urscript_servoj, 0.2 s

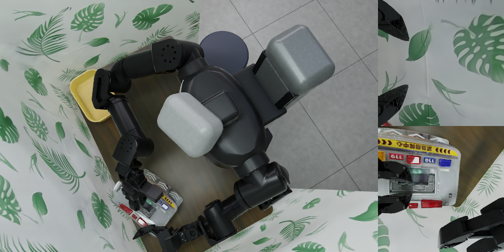R joints -57 -27 81 -121 12 57 50, 398 92 163, 24 47 -85, 84 34 42, 20. L joints 21 6 7 -139 9 40 -8, 479 234 239, 95 -14 -27, -14 -99 2, 92. Camera 186 123 1429, -10 -17 -98, -86 50 0
servoj([-1.0002, -0.4713, 1.4163, -2.1108, 0.2108, 0.9960, 0.8792]) # right
rq_move(200) # right
servoj([0.3642, 0.1124, 0.1205, -2.4317, 0.1585, 0.7003, -0.1309]) # left
rq_move(0) # left

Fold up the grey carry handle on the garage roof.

servoj([-0.9927, -0.4713, 1.4192, -2.1068, 0.2124, 0.9926, 0.8714]) # right
rq_move(198) # right
